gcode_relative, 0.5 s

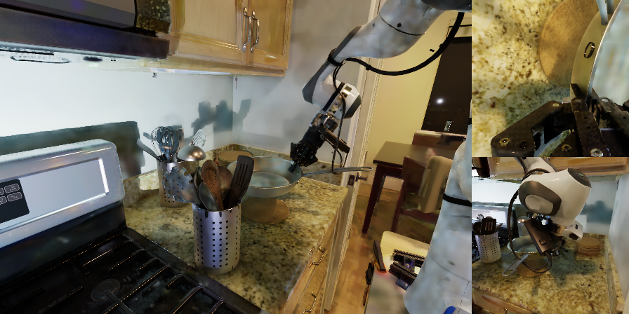R 457 -199 142, 31 44 -84, 44 72 54, 8. Camera 120 567 452, 59 -74 -31, -78 -63 2

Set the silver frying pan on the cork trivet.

G91 G1 X-0.1 Y0.5 Z-49.2 A0.0 B0.0 C0.0 S0.0
